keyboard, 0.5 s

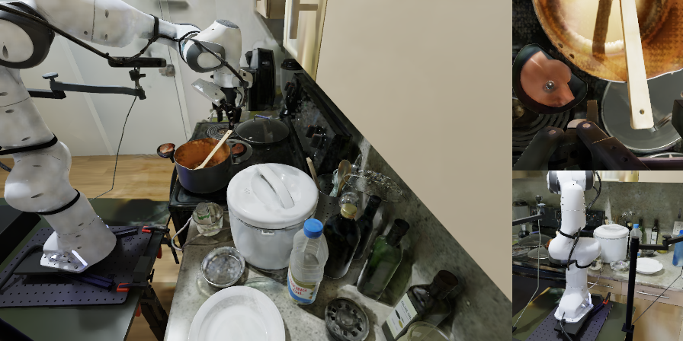R -119 401 849, -11 98 16, -70 -19 68, 62. Camera 639, 0 59 80, 100 0 0

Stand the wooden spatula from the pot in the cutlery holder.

> d3 f7 w17 q2
